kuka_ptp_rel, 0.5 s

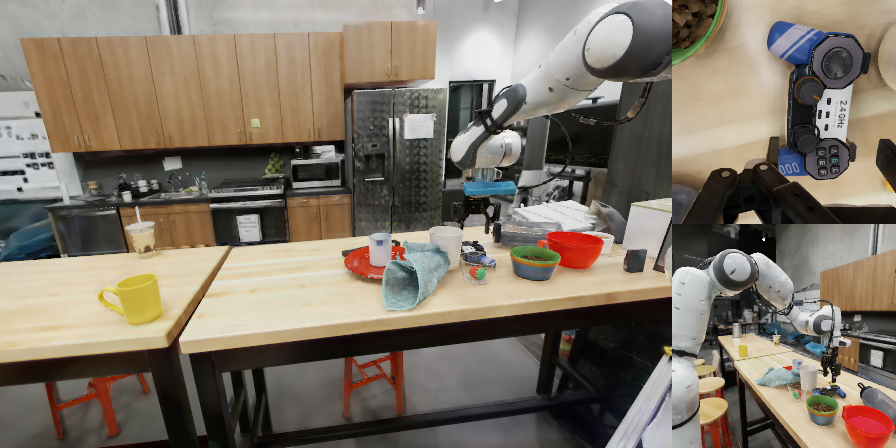R joints -23 16 -4 -111 2 127 16, 543 -275 89, -2 1 -100, 69 72 0, 74. Camera 33 623 421, 78 -55 -28, -59 -81 -5

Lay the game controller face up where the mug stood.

PTP_REL {A1 0.48, A2 0.08, A3 -0.53, A4 0.10, A5 0.29, A6 -0.06, A7 -0.13}
GRIP(73.8)
